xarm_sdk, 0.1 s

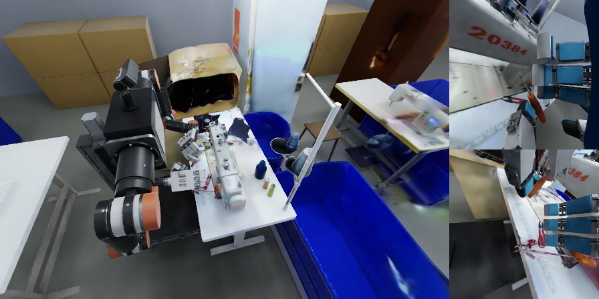R 200 -104 132, 5 65 -76, -78 50 38, 38, tips -99 -64 137, -103 -116 138, -75 -130 133, -49 -146 130. L 248 -43 152, 57 -42 -71, 17 -79 59, 0, tips -99 69 133, -86 94 121, -47 84 83, -23 100 72. Camera 230 -777 1038, 16 65 -74, 97 -24 0
right.set_servo_cartesian([199.9, -104.3, 132.1, 153.4, 31.9, -137.8])
right.set_gripper_position(230)
right.move_thumb(-98.9, -63.8, 137.1)
right.move_index(-102.6, -116.4, 137.9)
right.move_middle(-74.7, -129.7, 133.2)
right.move_ring(-48.5, -145.8, 129.8)
left.set_servo_cartesian([248.0, -43.4, 152.1, 140.3, -22.2, 29.3])
left.set_gripper_position(0)
left.move_thumb(-99.5, 69.5, 133.0)
left.move_index(-86.2, 94.3, 121.0)
left.move_middle(-46.9, 84.4, 82.7)
left.move_ring(-23.0, 99.8, 72.1)

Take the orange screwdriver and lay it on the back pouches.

right.set_servo_cartesian([198.4, -106.5, 131.5, 153.3, 31.8, -137.9])
right.set_gripper_position(252)
right.move_thumb(-98.8, -64.5, 136.6)
left.set_servo_cartesian([248.0, -43.4, 152.1, 140.3, -22.2, 29.2])
left.move_thumb(-99.7, 68.7, 133.5)
left.move_index(-86.5, 94.8, 121.4)
